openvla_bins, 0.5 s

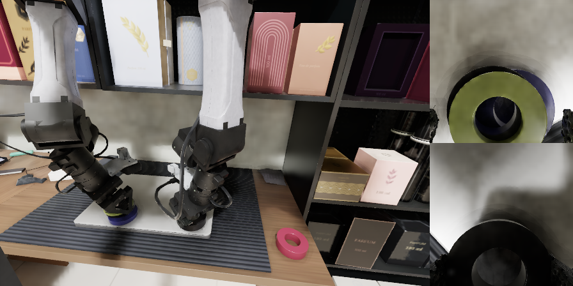R -57 185 467, -28 76 59, 72 -24 65, 71. L -256 156 482, 20 75 64, 82 23 -52, 93. Camera 398, 4 -93 -38

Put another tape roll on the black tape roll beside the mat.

169 125 115 127 147 138 149 130 132 130 128 128 128 255
